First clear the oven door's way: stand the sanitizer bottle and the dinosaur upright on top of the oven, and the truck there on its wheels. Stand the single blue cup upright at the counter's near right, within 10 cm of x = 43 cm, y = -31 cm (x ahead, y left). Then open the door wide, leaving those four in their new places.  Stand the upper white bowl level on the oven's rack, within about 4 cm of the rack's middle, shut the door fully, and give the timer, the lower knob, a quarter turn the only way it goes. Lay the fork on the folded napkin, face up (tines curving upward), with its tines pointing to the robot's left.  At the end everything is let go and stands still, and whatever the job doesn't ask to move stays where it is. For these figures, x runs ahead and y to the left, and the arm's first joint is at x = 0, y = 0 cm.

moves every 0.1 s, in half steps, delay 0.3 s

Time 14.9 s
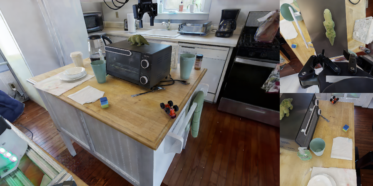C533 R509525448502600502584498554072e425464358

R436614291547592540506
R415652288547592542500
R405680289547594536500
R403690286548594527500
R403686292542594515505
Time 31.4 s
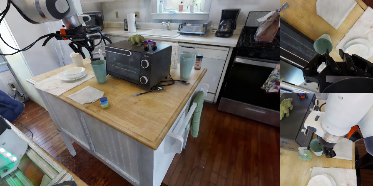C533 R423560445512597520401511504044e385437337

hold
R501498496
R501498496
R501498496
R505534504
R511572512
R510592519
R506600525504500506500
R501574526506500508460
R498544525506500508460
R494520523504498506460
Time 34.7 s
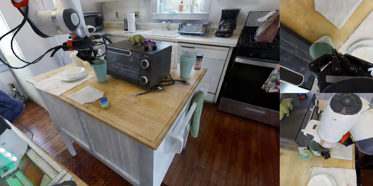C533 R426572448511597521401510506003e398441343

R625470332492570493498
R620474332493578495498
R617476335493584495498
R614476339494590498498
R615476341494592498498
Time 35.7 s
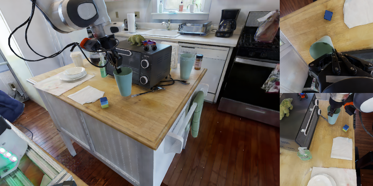C533 R476566399523597503449509585003e392437331

R620488368496572501498
R621498373495566502498
R596522400497548503498
R573542426497532503498
R537542460497518503498
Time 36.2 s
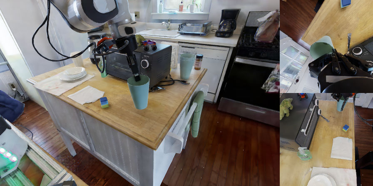C533 R497564375523597491492511599003e399438328

R516530484497508503498
R507512498
R506498500
R501494496
R499494496
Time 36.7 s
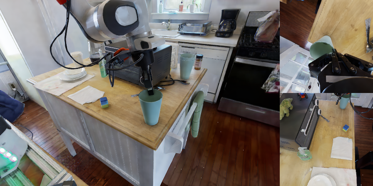C533 R507573364519597487509512599003e411442325

R499494496
R499494496
R499494496
R499494496
R499494496
R499494496
R499494496
R499494496
R499494496
R499494496
R499494497
R500494500
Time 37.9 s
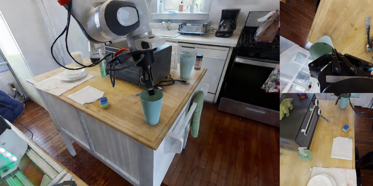C533 R508573364519597486509512599003e412442325

R500494500
R498496499
R497496501
R497498501
R497496501500500500527
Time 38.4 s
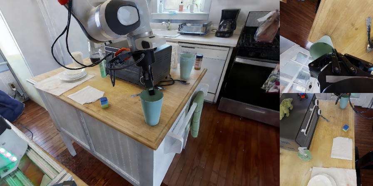C533 R508573364519597486509512599003e412442325

R498496499501500498527
R499496497501500498525
R499498497500500500516
R488446504499500497508
R477396511
R445382542490496492500
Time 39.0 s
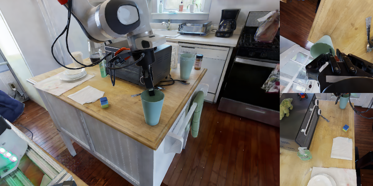C533 R508573364519597486509512599030e410441326

R416388570482492485500
R386428602475488481506
R369468615472488477506
R367496619473484469507
R374510617477482464500
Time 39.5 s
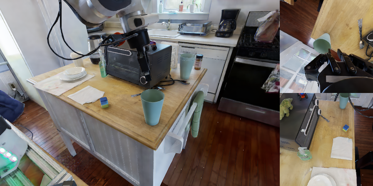C533 R501555373526594479508520598033e399438328

R379514615489478460505
R383514616496474456500
R383512616507472456505
R381512617511472455500
R379510616517470457505
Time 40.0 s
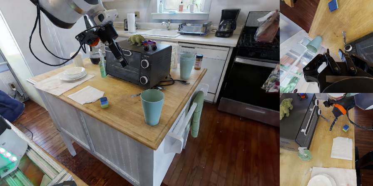C533 R477555398552581472501532595043e388437333

R378512618522470461500
R377516622526468467505
R375522626527468471500
R373528627529468478505
R370532628529470483500
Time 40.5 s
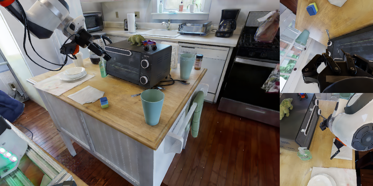C533 R455553422578562493490522597049e384437337

R373534633527472488505
R373538638526474492500
R391550646520478498500
R411564651515482501500
R447566609507490505500
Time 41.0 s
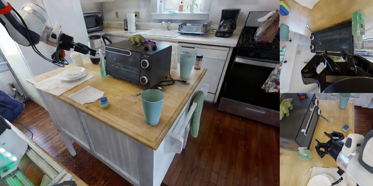C533 R432552445587544522472506596056e389441345

R477568564499498508500
R495560528495502509500
R498544512494500506500
R495532507494500504500
R492528504494498504500
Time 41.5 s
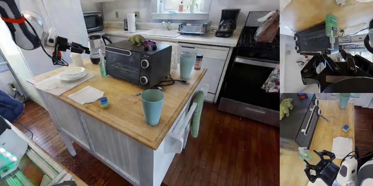C533 R421555462586540533465498594056e397448358

R492526504495498502500
R495520502
R497512501
R499504502
hold
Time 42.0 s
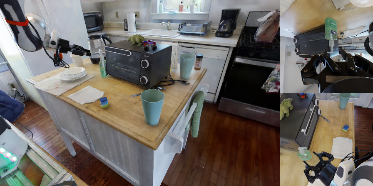C533 R421560463585542532465499594056e399450361

hold
hold
hold
hold
R530514511
R559530521
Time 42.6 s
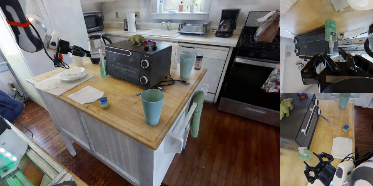C533 R421560464585542532465499594056e400451362

R579544528
R582554531
R569552528
R553544525
R529528519499502504460
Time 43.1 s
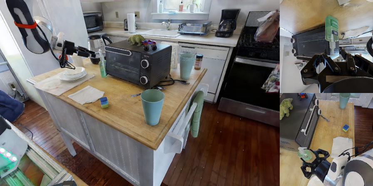C533 R429563466585541533464500593056e402452363

R512514513499502504460
R501506509501500504460
R499504504501500503460
R497504501501500503466
R498504499499500502474
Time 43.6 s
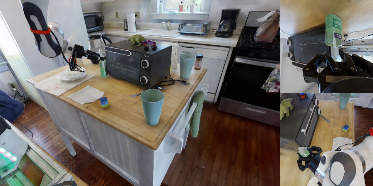C533 R437569470585542532465500594034e407457366

R498504499499500502474
R498504499499500502474
R498504499
R498504499
R498504499
R498504499
R498504499
R498504499
R498504499
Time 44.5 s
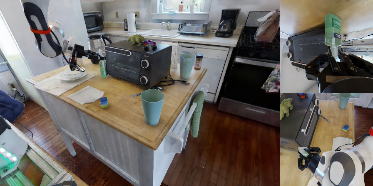C533 R437569470585542532465500593027e407457366

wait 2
R497472503
R495442507
R488398528
R485356543
R487320555
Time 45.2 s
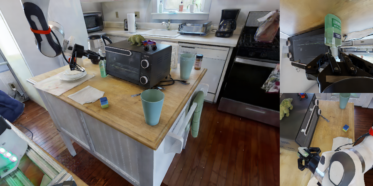C533 R436568471584543533464500593027e407456366

R488304557502504494490
R499300552502504494490
R504304548502504494490
R528310535
R546316525
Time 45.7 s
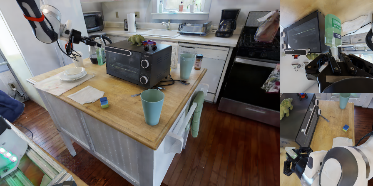C533 R434544482583544533464499593027e403452361

R584344496
R618370471
R644412447
R654444431
R619484434
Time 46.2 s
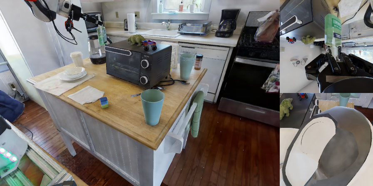C533 R444516489584544533464499593027e399447355

R581514439
R532518456500502494490
R505510472501500492490
R493496483503500492490
R493496485505502493490
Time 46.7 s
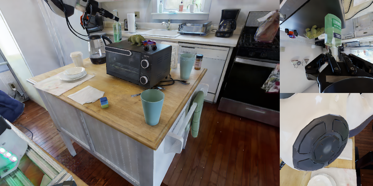C533 R467517481583546531465500594027e402445350

R493496483504502495490
R493496483504502495490
R493496483506504496490
R493496483506504496490
R493496483504504495490
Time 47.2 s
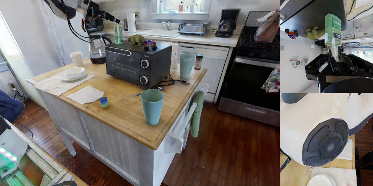C533 R467518481583545532463501593027e402445350

R493496483504504495490
R495496483
R497496484
R498496487
R500496489
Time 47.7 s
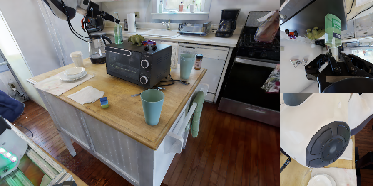C533 R467518481584544533464500593027e401445350

R503496492
R503496497
R504496499
R504496501
R504496501
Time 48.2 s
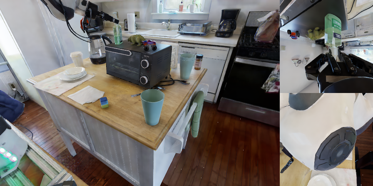C533 R466518479585542532465500594027e400444349

R501496503
R501496503
R501496504
R501496504
R501496504
R501496504
R501496504499498502526
R501494504499498502526
R501496504499498502526
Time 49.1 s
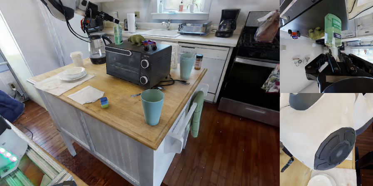C533 R466518478585542531465500594027e400444349

R499498504499498502518
R453500477499498502509
R405500450
R395516419477482494500
R404530394455466484500
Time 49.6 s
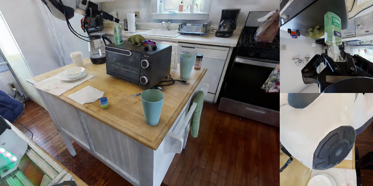C533 R466517479585542532465499594053e397443347

R441544384430448476500
R475552385413438470500
R497552393406432467500
R504550404402428466500
R504550415402426466500
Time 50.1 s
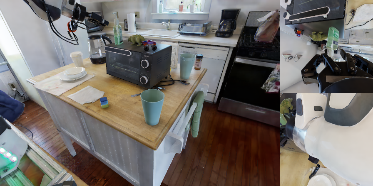C533 R451522467580546538446528579053e387438340

R502552422402424466500
R499558425402424466500
R496562427399424467500
R499574430399424467500
R503584431399424469500
